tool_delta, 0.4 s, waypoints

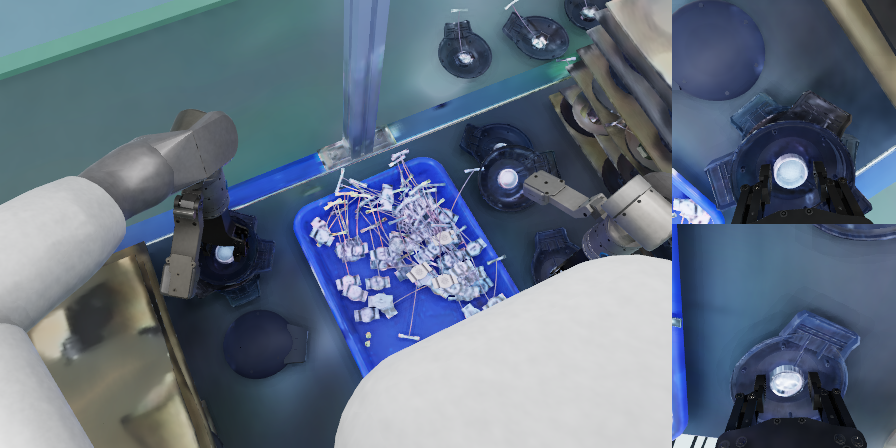R 371 875 255, 0 100 0, 78 0 62, 41. L -176 818 271, -3 98 -17, -98 0 19, 41. Camera 895, 0 93 36, 100 0 0

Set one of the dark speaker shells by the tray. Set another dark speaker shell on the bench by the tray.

R500499502500500500499 L500500503500500500499
